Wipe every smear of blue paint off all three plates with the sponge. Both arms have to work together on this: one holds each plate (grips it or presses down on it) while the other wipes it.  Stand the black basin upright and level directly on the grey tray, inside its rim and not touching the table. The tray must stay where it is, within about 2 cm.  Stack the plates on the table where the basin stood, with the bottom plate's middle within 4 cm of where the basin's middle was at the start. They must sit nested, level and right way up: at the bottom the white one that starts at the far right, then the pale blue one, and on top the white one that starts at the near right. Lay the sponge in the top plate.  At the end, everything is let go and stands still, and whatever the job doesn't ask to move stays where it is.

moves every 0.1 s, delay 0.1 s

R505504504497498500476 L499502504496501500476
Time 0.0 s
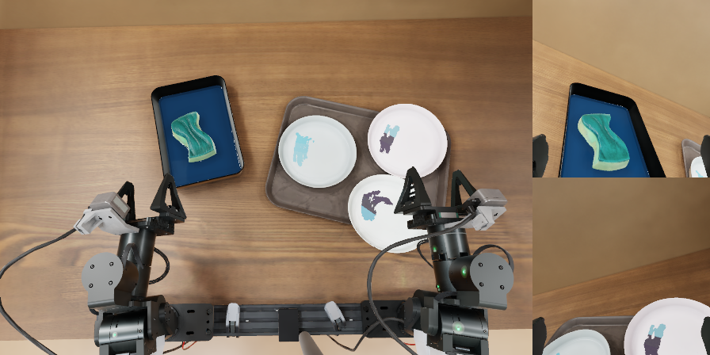C573 R575645299497500600596529503095 L448650297503510599590457502095

R509507508493497500476 L499505507492501500476
R516515516486493499465 L498508515484503501465
R517514521482487498476 L497501521480505502476
R522512528478482497468 L495499528475507504476
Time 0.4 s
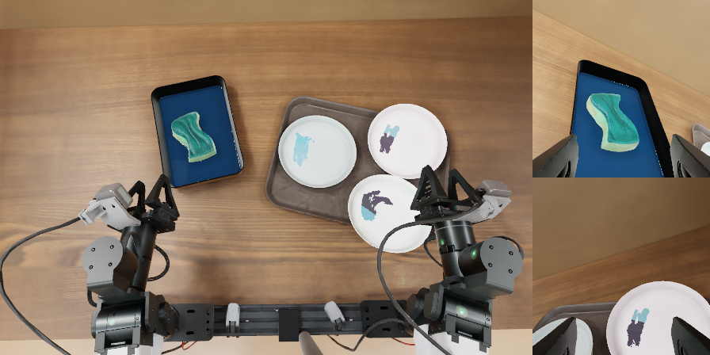C573 R582653302499516599595531496053 L447657299503527596589456509054

R524506533478477496478 L496502532472509504486
R529505538479474494490 L496505535469510504493
R533507540480474492500 L495505537469511504500
R538504543482474490500 L493504539471511505500
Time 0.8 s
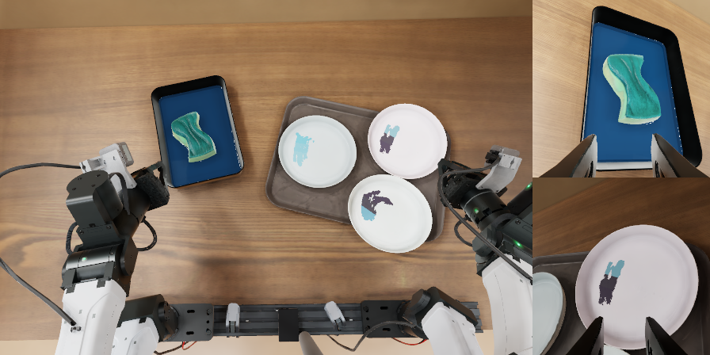C573 R592666311481553582592539496026 L445663308509565576590462521035

R543506545482475489500 L493504540471511505500
R544506543486477488500 L492503538475510505500
R544508539488480487500 L492503537478509505500
R536506530492485488500 L494502529484508504500
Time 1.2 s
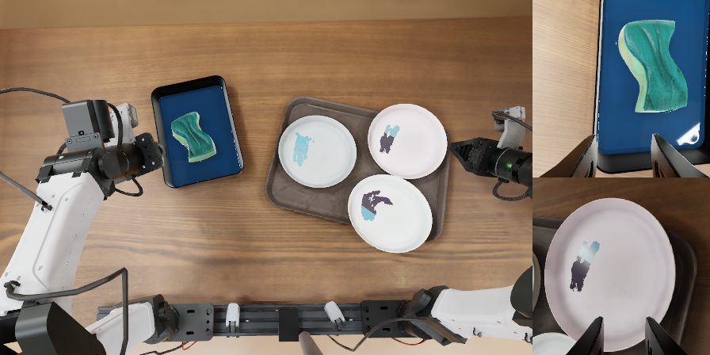C573 R602673322463574556591541506026 L443668317514589542592473527035

R530504525495489490500 L496501525489506504500
R519499516498493492500 L498499516495505503500
R513497512501495494500 L499497512499504503500
R509494509503497496500 L500497508501503502500
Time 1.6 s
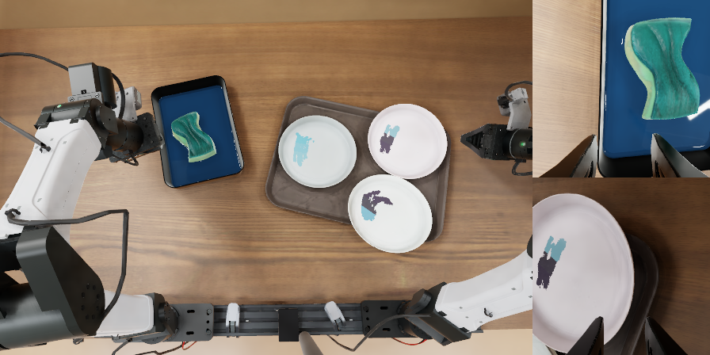C573 R610676327463582544593536512026 L442670323514595528594478526035

R507494508503498497500 L500497507501503502500
R506494508503499498500 L501497507501503501500
R505495508503499498500 L501497507501503501500
R504496506 L501498505
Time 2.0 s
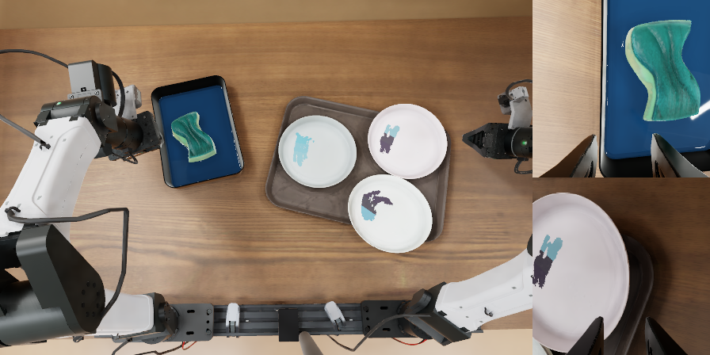C573 R611675328464582544593534514026 L441669324513595528595479525035

R502497504 L501499502
R502498503
R501499502
hold
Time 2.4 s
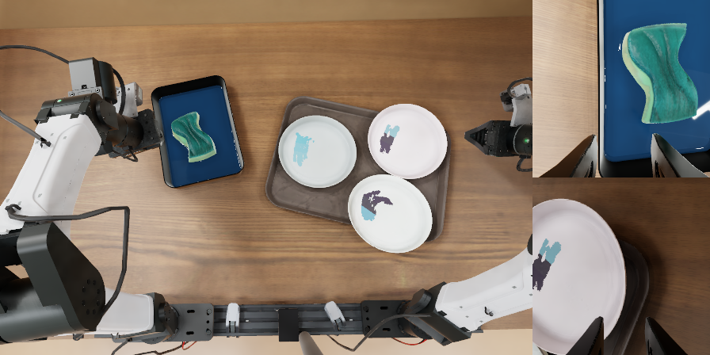C573 R611675329464582545593533515026 L442669324513595529595480524035

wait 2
R496506504 L498507502
R492513507501500502500 L496514504
R484524509501500504500 L493526508
R476534508500500506500 L490536508500501500500
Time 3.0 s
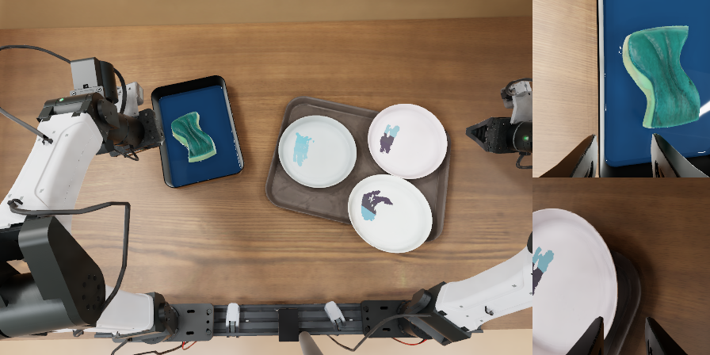C573 R613675332466581548594530516026 L442670325513595529595480523035

R474539503497501507500 L491541502
R477538500495501508500 L493542495496501499500
R483532498495502507500 L495538493497500499500
R485529498496502506500 L497535493
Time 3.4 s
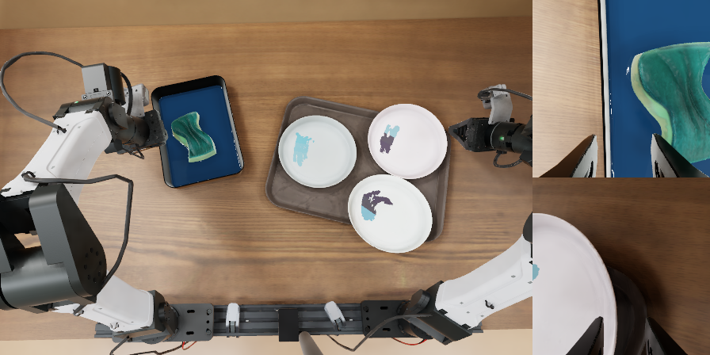C573 R609685337465579550594530519026 L440681331513594531596480520035

R486521495496501505500 L498533492497499498500
R487515492495501505500 L499531491497499498500
R489509491496501504500 L499522490497498498500
R490508491497501504500 L499515489497498498500
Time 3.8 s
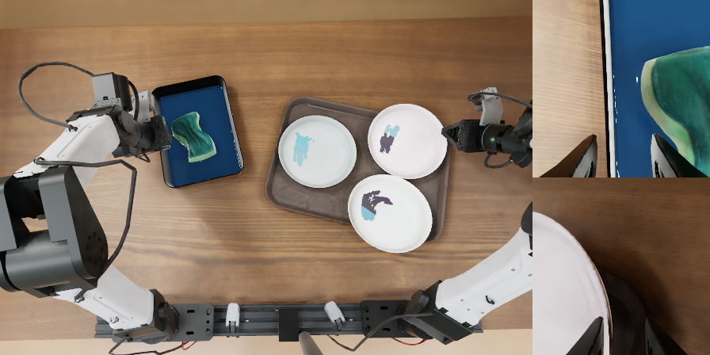C573 R607689339464579550593531518026 L440689332513594531596481520035

R490508491497501504500 L498510490498498498500
R490508491496501504500 L498509491498498498500
R493505494497501503500 L498509490498498498500
R495502497 L498509490498498498500
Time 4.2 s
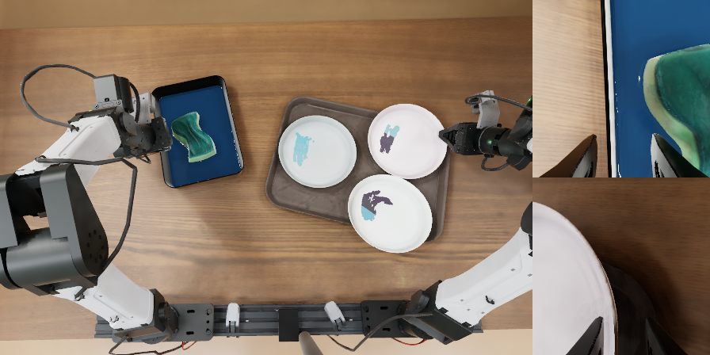C573 R606691337463579549593533517026 L440689332513594530596481520035

R497501497 L498507492
R498500498 L499503496
hold
hold
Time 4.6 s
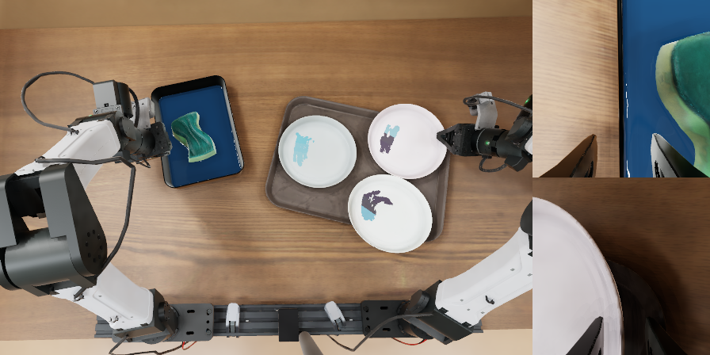C573 R605691337462579548593535516026 L439692330513595529596480521035

hold
hold
hold
R500499500501499500473 L500500500500500500466
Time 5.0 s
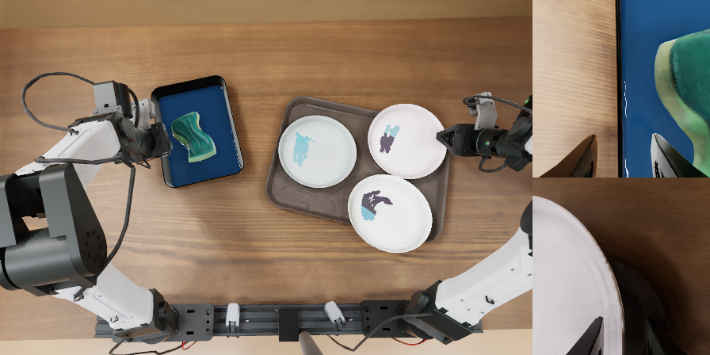C573 R605691336462579548592535515026 L439692329514595529596479521035

R501499500501499500473 L500500500500500500466
R501499500501500500493 L500500500500500500490
hold
hold
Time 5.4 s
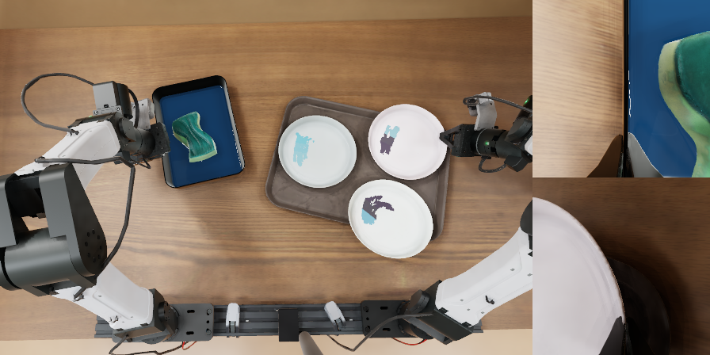C573 R605692336462579548592536515003 L439692329514595529595479522003

R502498501
R502499501 L500491501
R501499501 L500483501
R501499501 L494470500
R501499501 L488456501
R503493505502500498498 L467460501504501502498
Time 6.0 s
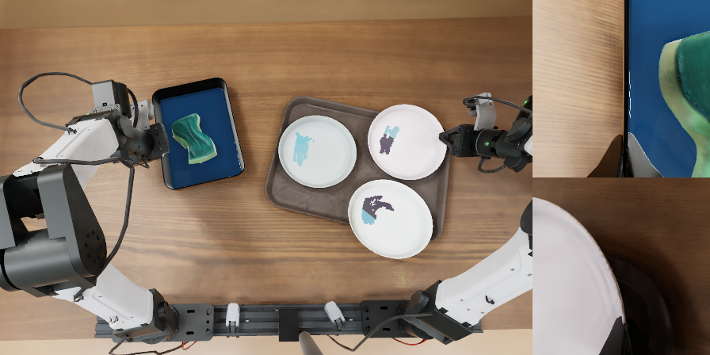C573 R604692336461579548592536516003 L439691327515596524595479523003

R505488508503500497498 L448466504508501502498
R508482512505500496498 L436471506511502503498
R511476516507500495498 L435474506511504502498
R513469519508500494498 L439477505510506501498
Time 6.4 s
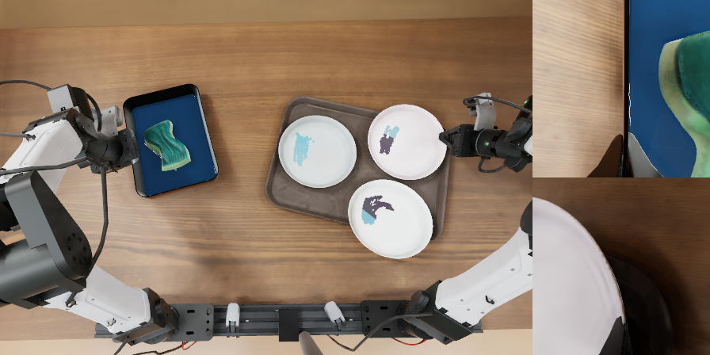C573 R604691336461579548592536516003 L422687321512597522594482529003

R515463522509500494498 L441482505509508499498
R513452519504500496498 L442486503508508499498
R509445514499500499498 L442486503508508499498
R490447514499501499498 L449487506509507499498
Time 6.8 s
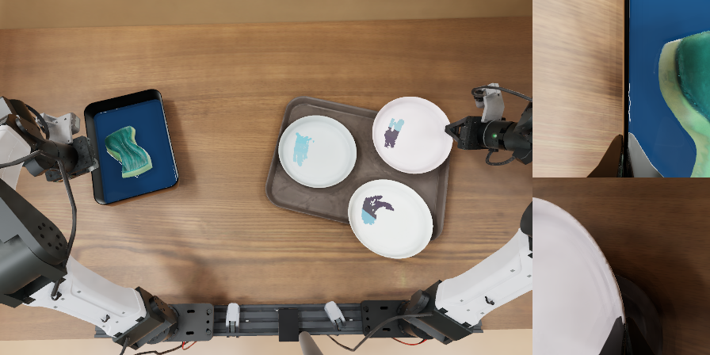C573 R606685339461579547592536516003 L400687316512597522594482529003

R472454514501501498498 L455488508510507499498
R446468511 L472496511509507499498
R432481508498502500498 L486503513509506499498
R425492502496504501498 L497507514508505498498
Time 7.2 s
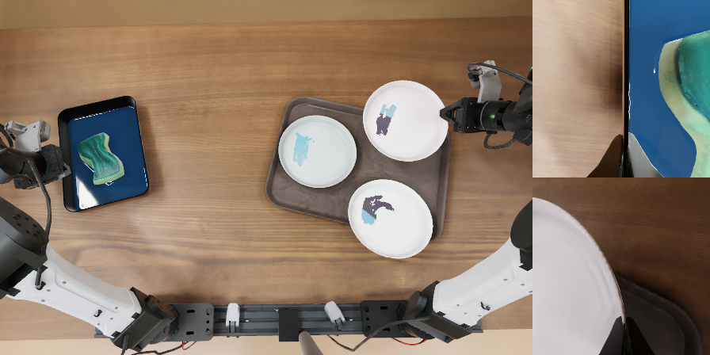C573 R594673343460579547592534521003 L386689314512596523595481527003

R425498499494506501498 L499510512506504499498
R427499499494508500498 L502507508504503499498
R429497500494509500498 L503504504502502499498
R430496501495510500498 L502502503
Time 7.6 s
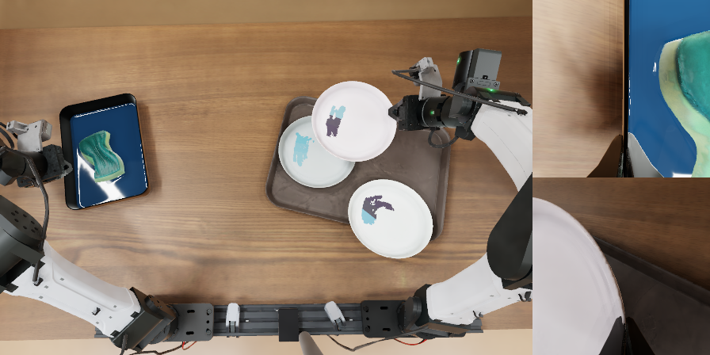C573 R569674343458580543591535523003 L385692317514595528595480523003

R431496502495510500498 L502502503
R431496503496510499498 L502502503501502500532
R432496505496510499498 L502502503501502500532
R431496511498510499498 L503502501500502499519
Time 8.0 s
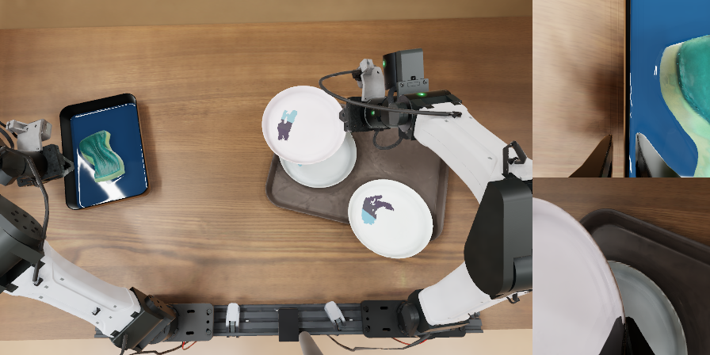C573 R542674341458582539591536522003 L385692317513595529595480523015

R430496516498511500498 L503502500
R429499516498510499498 L501494500
R428499515498510499498 L500486499
R429505514498510499498 L496470500
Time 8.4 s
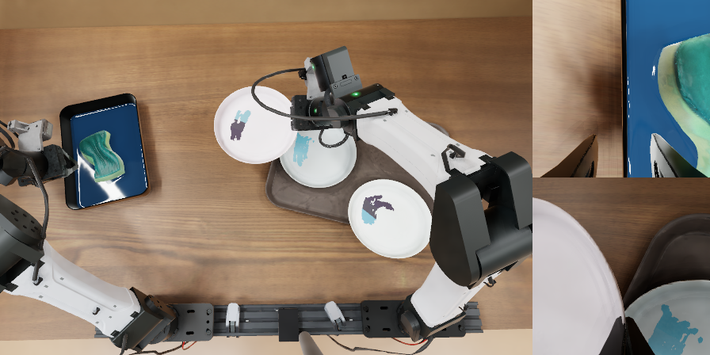C573 R512674341459584536591536520003 L385692317515595528595479522034

R429511514498510499498 L491453504
R439519515499509499498 L487440509501496505524
R448524515499509499498 L486433510498492508524
R464521514500509499498 L503442515492484511529
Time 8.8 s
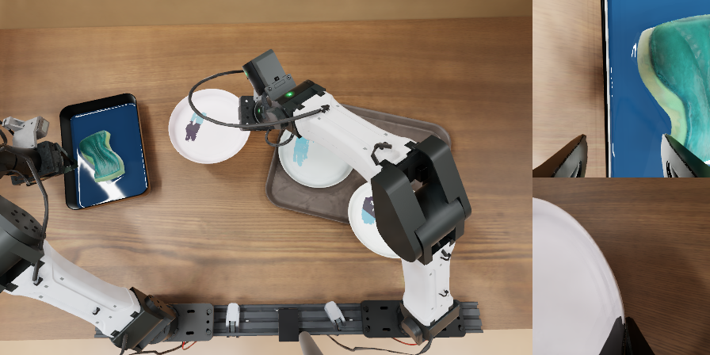C573 R488680342459585533591537518003 L387685315520595522594475523052

R474515514500508499498 L520454521486477514519
R486505512501507499498 L535469522483475513509
R493499512502506500498 L533477520484473513500
R497497510503505499498 L518480513488475513500
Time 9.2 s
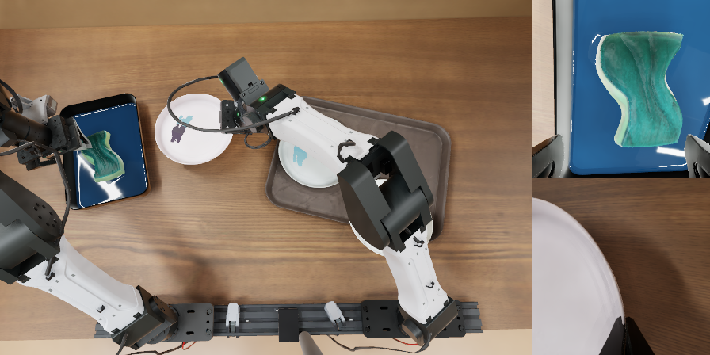C573 R480686343460586532592537514003 L397676321512599508591486538076

R498497510503504499498 L509484510491478512500
R498497510503504499498 L499489506495484509500
R497497509502504499498 L495493504497489507500
R498499507502503499498 L493493502498493506500
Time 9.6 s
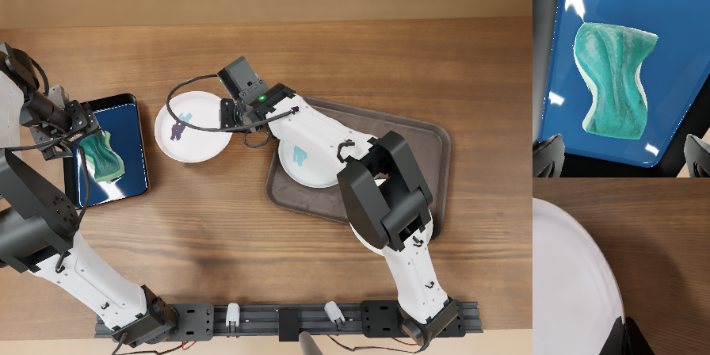C573 R479685344461586534592537513003 L404673324506600501585495553076

R499501503 L493492502499496506500
R500502501 L494491503500497505500
L495491503500498505500
L496493502500498504500
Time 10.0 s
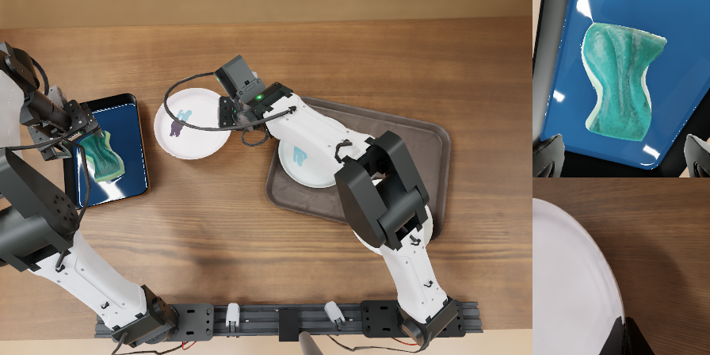C573 R479685345463586536593535512003 L403673323504600500583497556076

L498495501
L499497501
L499497501
hold
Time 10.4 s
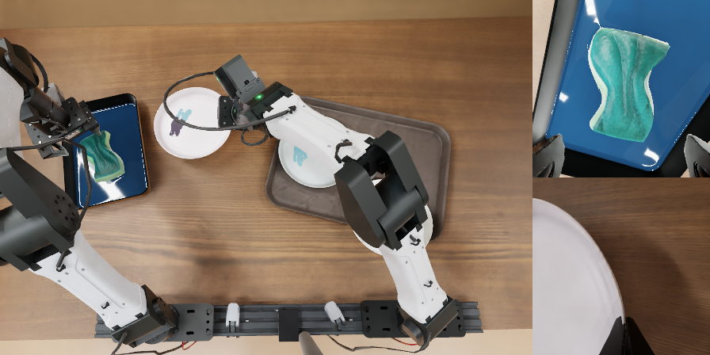C573 R479685346463585536593535512003 L402672324500600500582500557076

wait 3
L501507500
L501514500
L502528499499501499500
L505542495498502498500
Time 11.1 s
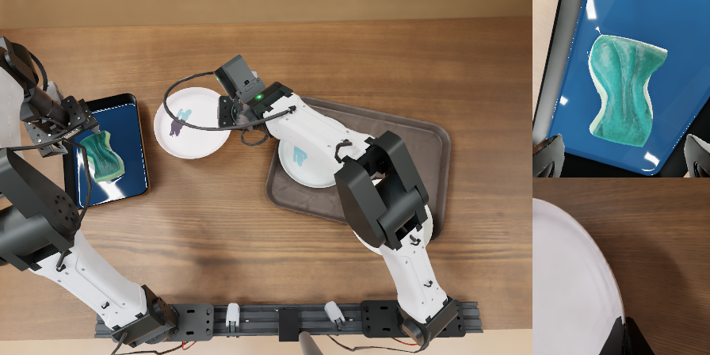C573 R479685346463585536593535512003 L401672325499600501582500558076

L506546493496502498500
L507546490495502497500
L506541491496502498500
L506538492497502498500
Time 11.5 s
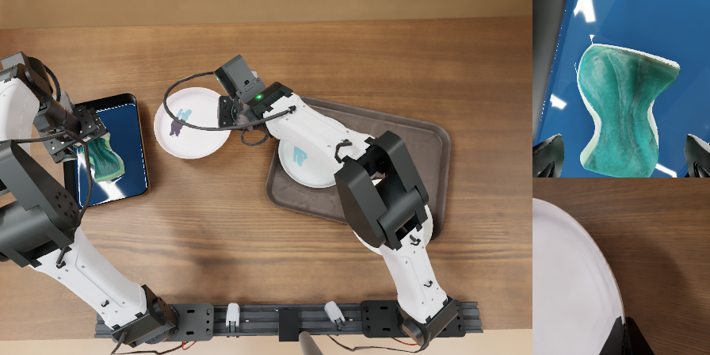C573 R479685346463585536593535512003 L401683326499600502582500557076

L505535491496502498500
L506534490496501498500
L505526491496501498500
L505518491496502498500
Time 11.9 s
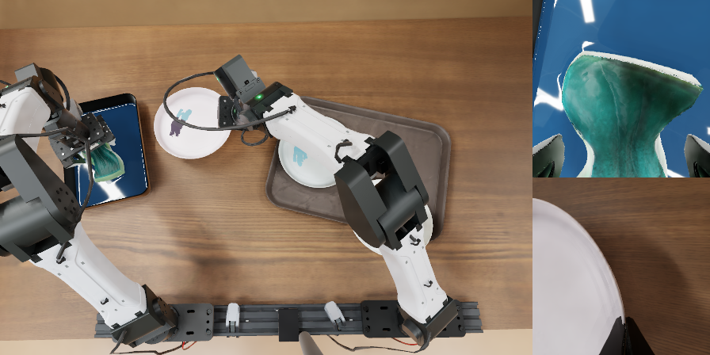C573 R479685346463585536593535512003 L401691326499600502582500557076

L505513492497501498500
L504512492497501498500
L505512492497502498500
L504512492497502498500
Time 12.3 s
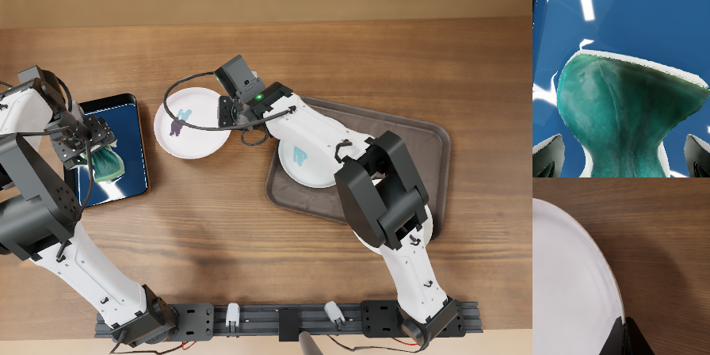C573 R479685346463585536593535512003 L401692326499600501582500557076

L504511493498501499500
L503507496
L501503498
hold
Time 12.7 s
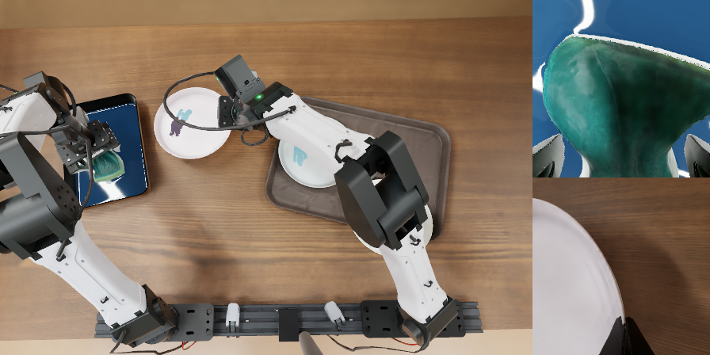C573 R479685346463585536593535512003 L402695324500600499582500557076

hold
L500500500500500500495
L500500500500500500495
L500500500500500500490
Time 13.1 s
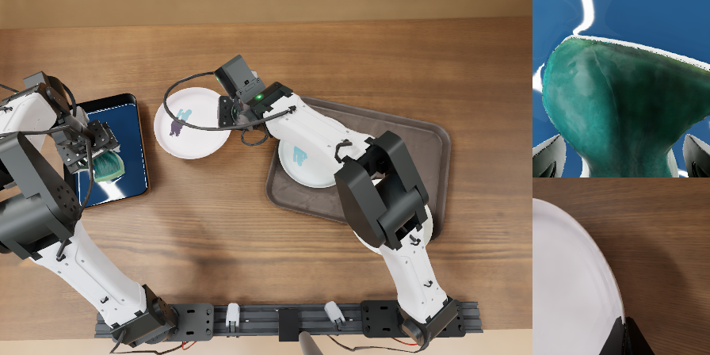C573 R479685346463585536593535512003 L402695324500600499582500557073

L500500500500500500490
L500500500500500500490
L500500500500500500490
L500500500500500500490
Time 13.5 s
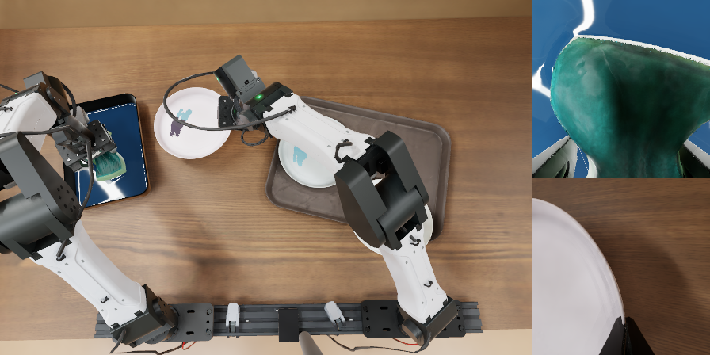C573 R479685346463585536593535512003 L402695324500600499582500557058

L500500500500500500490
L500500500500500500490
L500500500500500500490
L500500500500500500495
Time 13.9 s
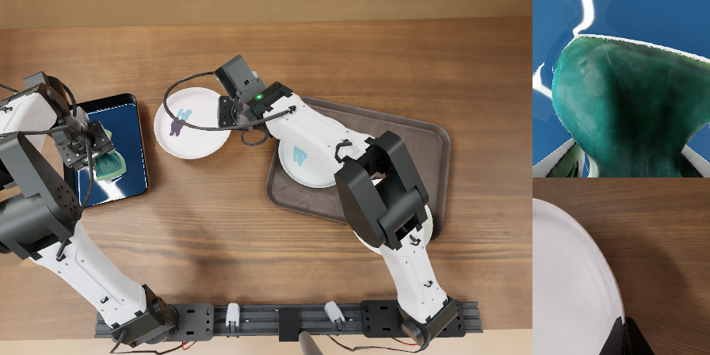C573 R479685346463585536593535512003 L402695324500600499582500557050

L500500500500500500495
L500491500500500500495
L500482500500500500505
L500464501
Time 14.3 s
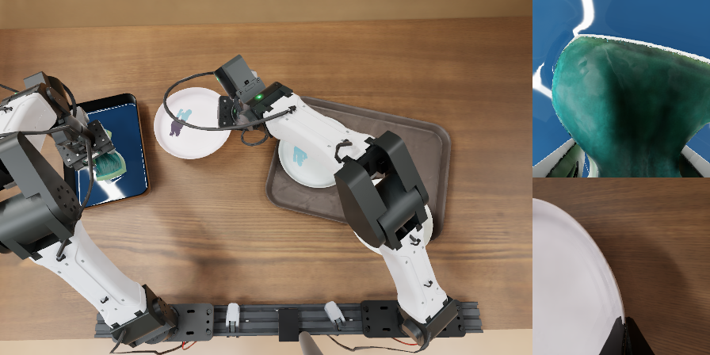C573 R479685346463585536593535512003 L403695323501600498582500557050

L498446505
L498432514506502503500
L500422519509504504500
L524435525510514504500
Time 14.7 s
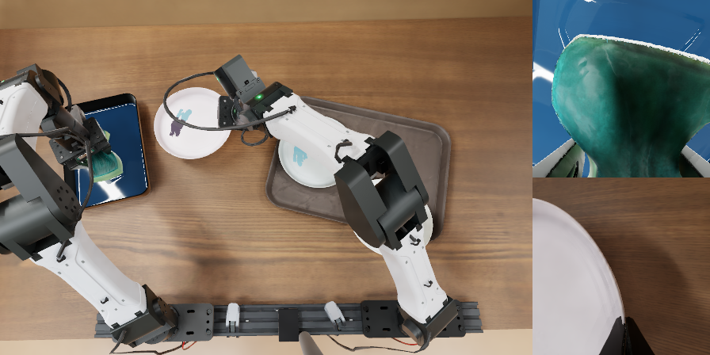C573 R479685346463585536593535512003 L404688320504599491583501556050

L545452530510522503500
L565469531507530502500
L571476530506533501500
L571477530506533501500
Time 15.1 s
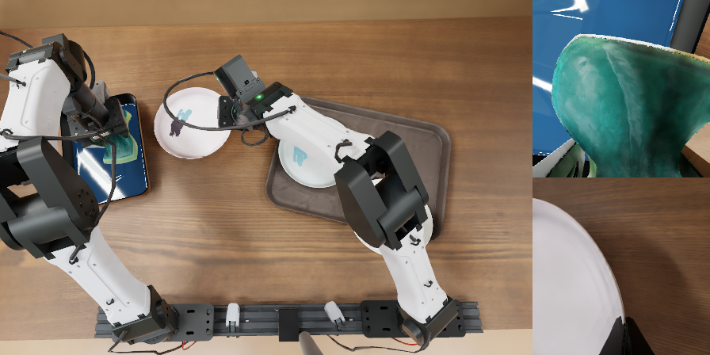C573 R479685346463585536593535512003 L421677328501600494594501533050

L570477530506533501500
L564482528505530500500
L558489524504528500500
L541494518502521500500
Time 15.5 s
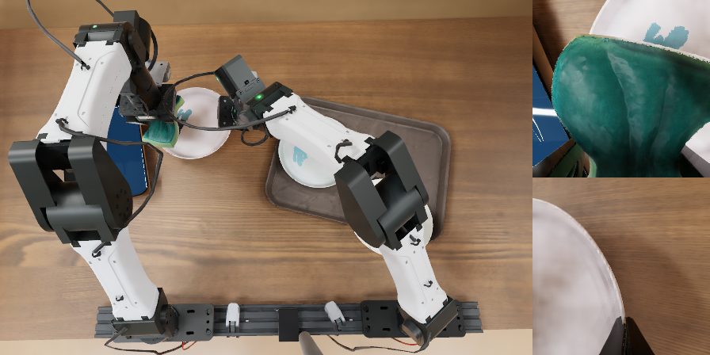C573 R479685346463585536593535512003 L446673337500600498600500497050

L530492514502516500500
L514490511502509499500
L505490508503504499500
L500490506
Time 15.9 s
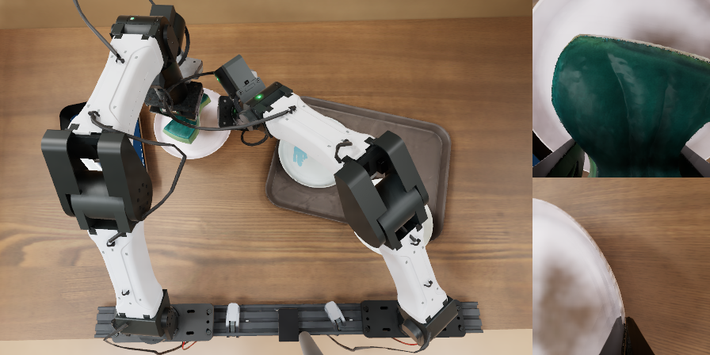C573 R479685346463585536593535512003 L456673339499600497598500480050

L500491505
L500491504
L500491504
L500491505
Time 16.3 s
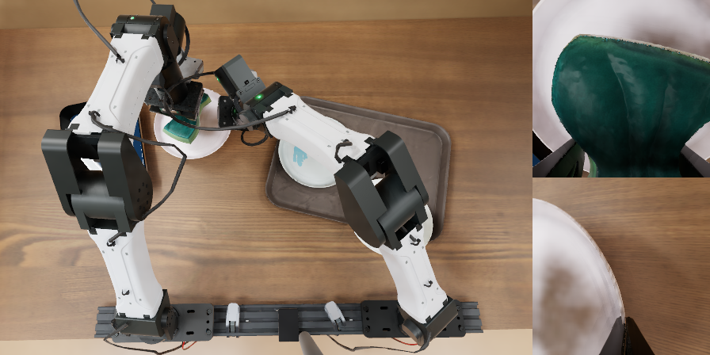C573 R479685346463585536593535512003 L456673340499600498598500479050

L500493504
L500495502
L500497500
L500498500
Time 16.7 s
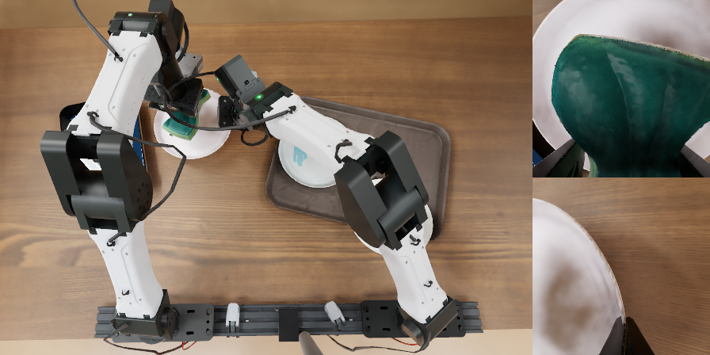C573 R479685346463585536593535512003 L456671341500600499598500479050

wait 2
L498505501
L496511502499500498500
L492523503498500497500
L490534505498500495500
L489543501496500496500
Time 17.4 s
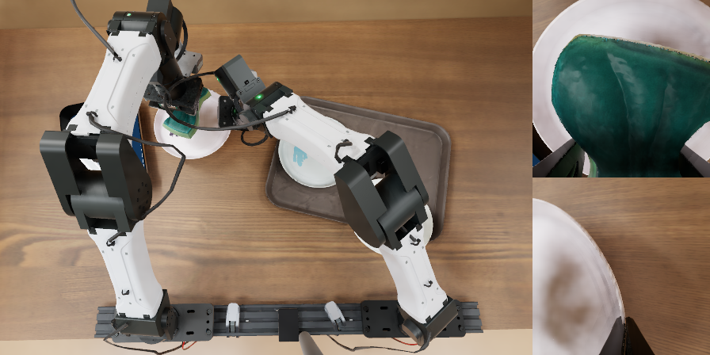C573 R479685346463585536593535512003 L456672343501600502598499478050

L492546494493500496500
L497541492494500497500
L499536493495500498500
L498526487495500499500
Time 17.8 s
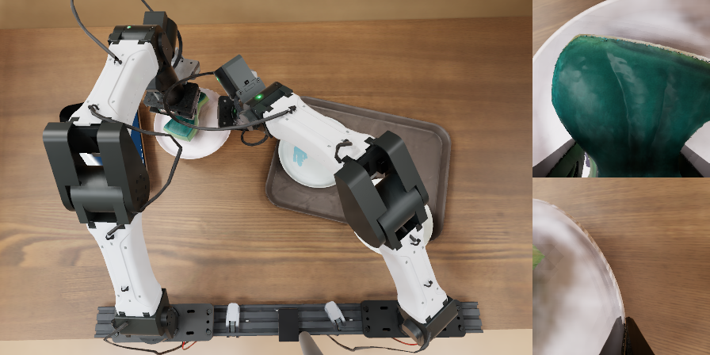C573 R479685346463585536593535512003 L453681345504600501598496479050

L498521482495500499500
L501516480496500499500
L503509482
R499495504 L506504486
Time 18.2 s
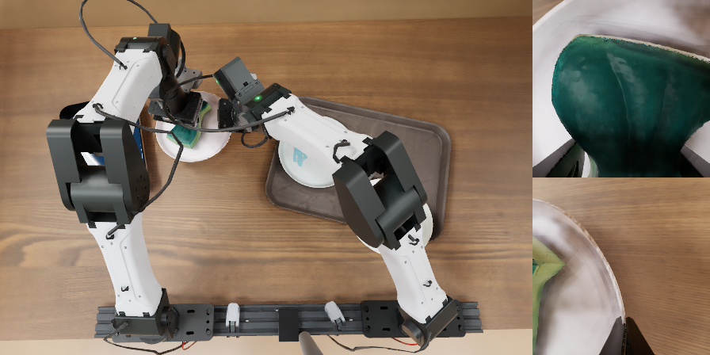C573 R479686344464587535593534512003 L454687342505600499597495478050

R499494504501502502498 L509502490
R499495503 L511503496
R499495503 L513503501
R499495502 L512502506
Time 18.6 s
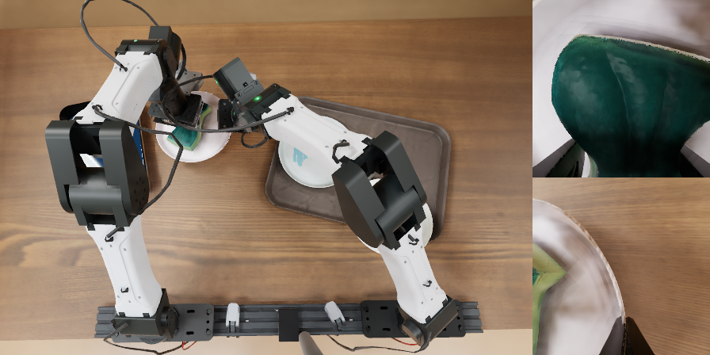C573 R479686345464586535593534512003 L454687341505600499597495478050

R499496501 L509504511
R500498498 L503508510
R500498498 L499510508497498500500
R501498498 L495509504
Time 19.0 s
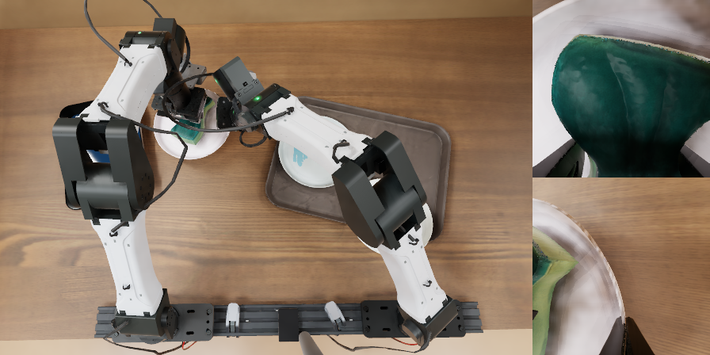C573 R479686346463585537593535511003 L456685344505600499597495477050

R501498499 L491509501
R501498499 L490509494
R500497499 L488509490
R500497499 L489509484
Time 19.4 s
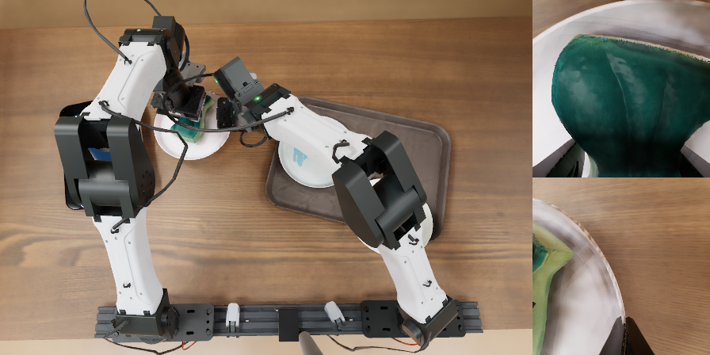C573 R479686345464586536593535510003 L455686345505600498597495477050

R499496501 L491506481
R498495503 L494503481
R498495503 L499503481
R498495503 L504503487
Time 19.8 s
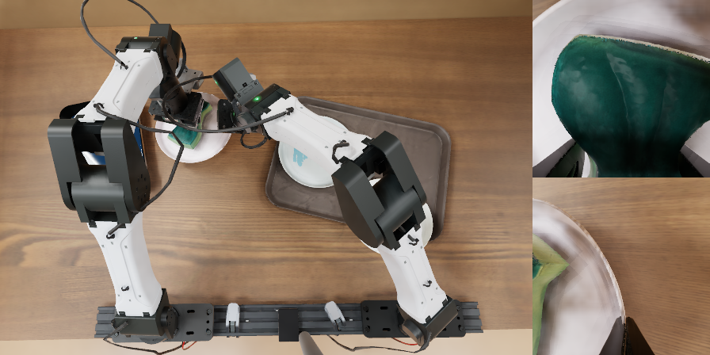C573 R479686344464587535593534512003 L454687342506600498597494478050

R498495503 L507502491
R499496503 L508503497
R499496502 L511503501
R499496502 L510502507
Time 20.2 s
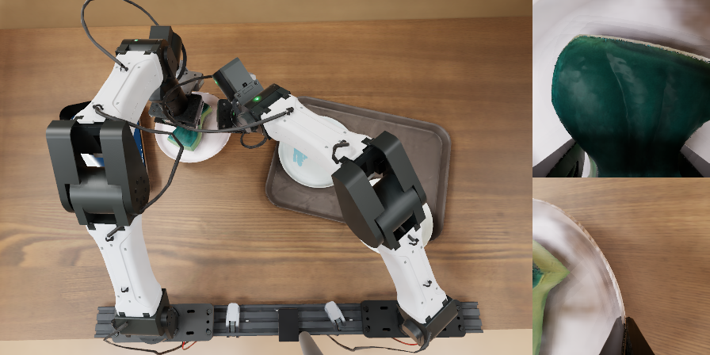C573 R479686344464587535593534512003 L454687341505600498597494478050

R500497501 L509504511
R501500498 L503509510
R502501498 L498511508
R502501498 L495511503
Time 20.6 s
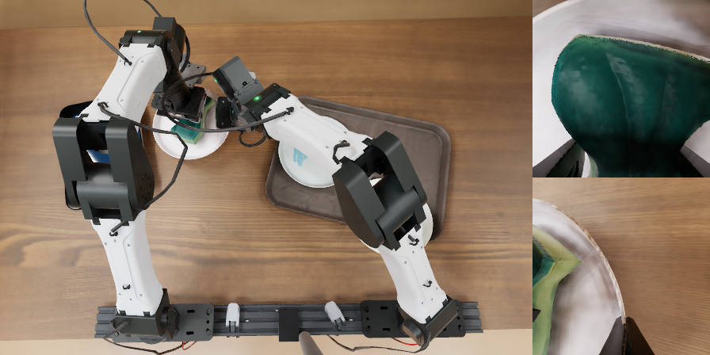C573 R478685345463585537593536511003 L456685344505600499597495477050

R501501498 L491511500
R501501498 L490511494
R501501498 L487511490
L489505490498497500500
